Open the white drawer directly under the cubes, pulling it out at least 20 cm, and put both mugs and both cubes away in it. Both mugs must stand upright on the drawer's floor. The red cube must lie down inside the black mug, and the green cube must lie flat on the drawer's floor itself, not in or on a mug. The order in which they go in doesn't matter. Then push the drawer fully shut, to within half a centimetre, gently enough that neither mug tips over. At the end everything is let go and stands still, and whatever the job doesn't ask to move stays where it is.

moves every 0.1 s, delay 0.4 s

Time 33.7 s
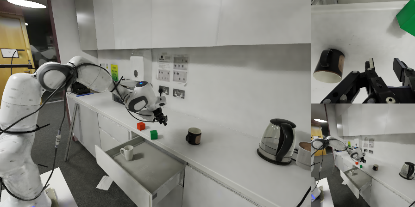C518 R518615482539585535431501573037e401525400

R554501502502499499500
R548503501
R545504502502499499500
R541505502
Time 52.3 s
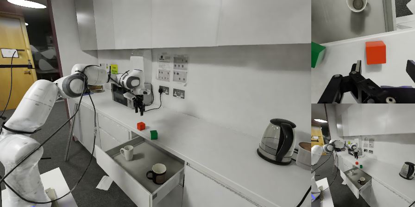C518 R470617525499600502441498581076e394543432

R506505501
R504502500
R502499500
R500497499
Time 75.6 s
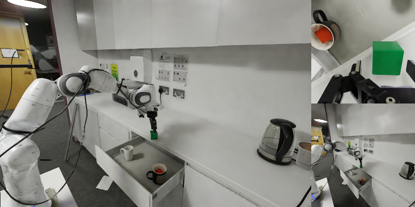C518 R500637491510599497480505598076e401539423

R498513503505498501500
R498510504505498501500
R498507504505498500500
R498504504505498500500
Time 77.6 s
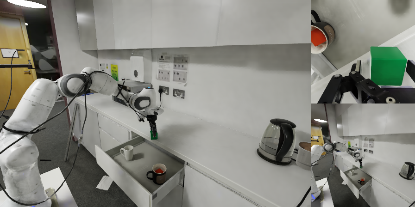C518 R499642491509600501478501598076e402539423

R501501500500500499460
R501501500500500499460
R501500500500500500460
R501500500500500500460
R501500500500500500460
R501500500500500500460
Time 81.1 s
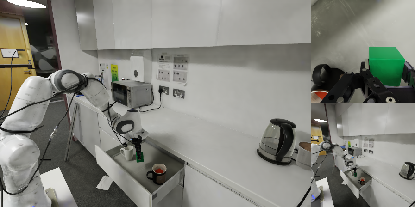C518 R475675470510600500481501598051e397534421

R505516507
R505514508
R505513507
R505512507
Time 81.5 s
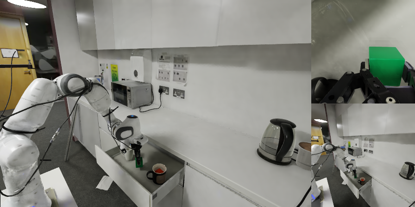C518 R474685469509600500482502598051e400539424

R505512507
R505512507
R505510507
R505507507
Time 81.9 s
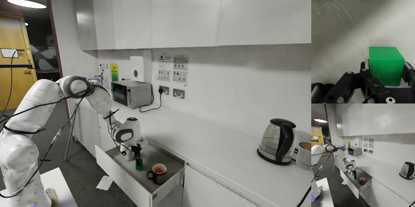C518 R474688469509600500483502599051e402541425

R505505507
R504503507
R504502507
R503502506
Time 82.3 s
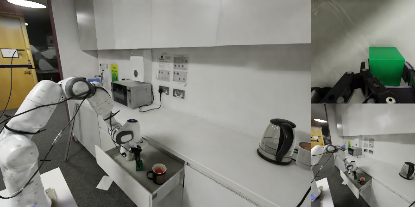C518 R474691469510600500483502599051e403543426

R502502504
R501502502
R500502500
R499502499
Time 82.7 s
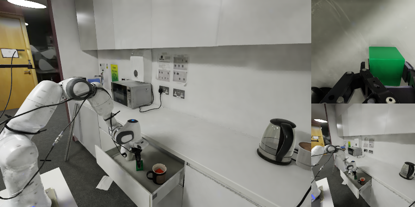C518 R475691470510600501483501599051e403543427

R499502499
R499502499
R499502499500500500518
R499502499500500500518
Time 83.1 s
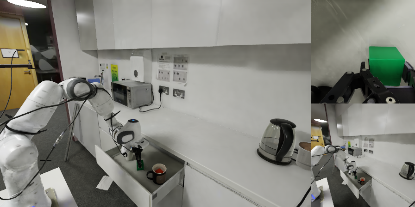C518 R475691471510599501483500599051e404544427

R499502499500500500518
R500501499500500500512
R501497501
R502495501
R502495501
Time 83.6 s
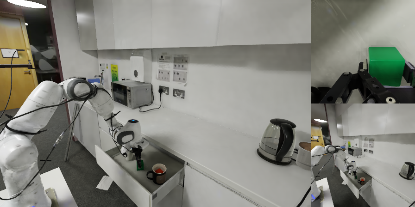C518 R475692471509600501483501599061e404544427

R500496500
R499496500
R499497499
R498497499
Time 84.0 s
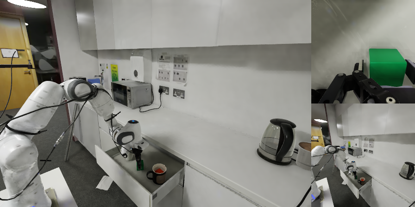C518 R475693471509600501483501599069e404545427

R498497499
R497478497
R496459495499499500500
R487444481499496502500
R476437464497494503500
R466438448497492504460
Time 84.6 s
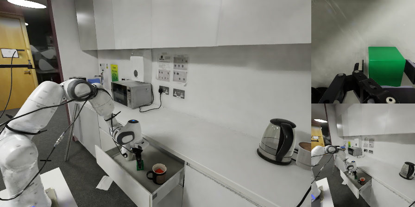C518 R476692471510599501483500599069e404544426

R468456455497494504460
R464460452497494504460
R461462447496493504460
R459460439496492504460
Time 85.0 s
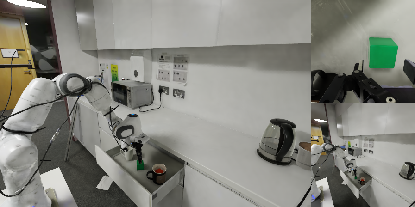C518 R476679469510599503480499598067e400536421

R460462440497492504464
R461466444498493504474
R463471449498493503484
R470480462498495503494
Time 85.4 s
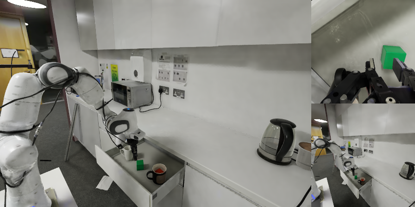C518 R470668459508600503475499597036e393525410

R471486462498495503500
R471490459498495503500
R470493454498494503500
R476494462498496502500
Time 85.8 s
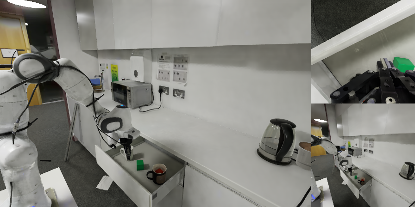C518 R461657442505600502467500595000e384516394

R477505466499496502500
R478517468499495502500
R479527467498494502500
R486537474499495501500
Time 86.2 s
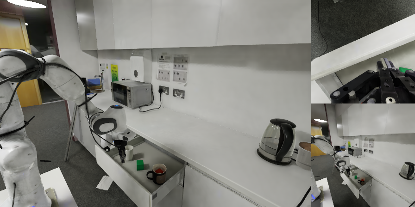C518 R455655433503600501463500593000e379513386

R492545482499495501500
R498541490499497501500
R509534500499496497500
R518525511500494494500
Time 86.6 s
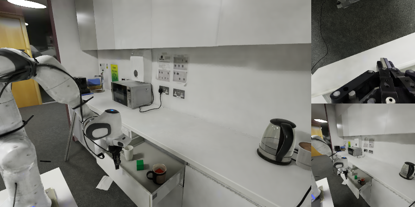C518 R448659423501600501458500591000e377512382

R522516518501495493500
R523510520501496494500
R524507519501498495500
R525505518501499495500
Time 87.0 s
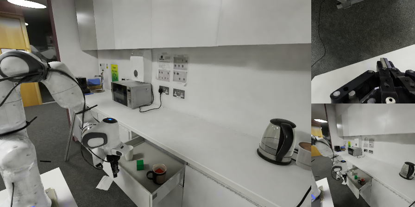C518 R447669420501600502455499589000e382514389

R530505522502499493500
R535505527503498491500
R544504535504498489500
R550503541505498488500
